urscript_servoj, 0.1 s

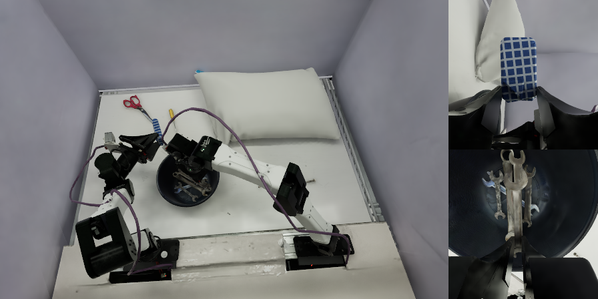R joints 62 130 128 -66 3 7, 233 132 126, 21 29 -93, 81 -59 0, 11. L joints 20 74 23 45 45 -84, 350 279 195, 90 -43 -7, 5 -5 100, 51. Camera -111 41 969, 47 -1 -88, -3 -100 -1
servoj([1.0749, 2.2732, 2.2294, -1.1534, 0.0600, 0.1267]) # right
rq_move(222) # right
servoj([0.3463, 1.2886, 0.4059, 0.7883, 0.7913, -1.4672]) # left
rq_move(101) # left

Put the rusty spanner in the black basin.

servoj([1.0883, 2.2945, 2.1745, -1.0749, 0.0516, 0.1199]) # right
rq_move(255) # right
servoj([0.3631, 1.3213, 0.4559, 0.7940, 0.7989, -1.4767]) # left
rq_move(220) # left
